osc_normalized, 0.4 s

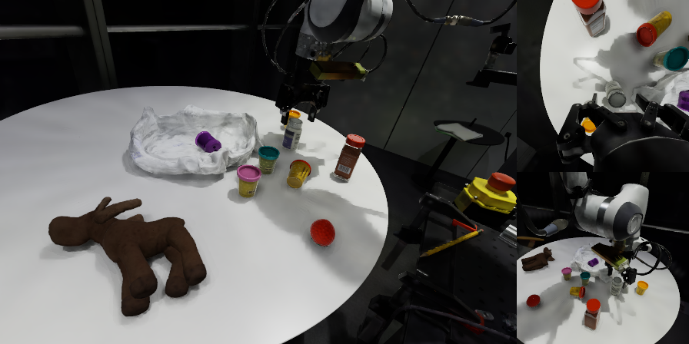R 573 -130 80, 0 0 -100, 41 91 0, 83. Camera 287 464 351, 45 -69 -57, -78 -61 13

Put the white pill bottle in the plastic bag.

[0.001, 0.002, -0.065, 0.000, 0.000, 0.000, -0.99]
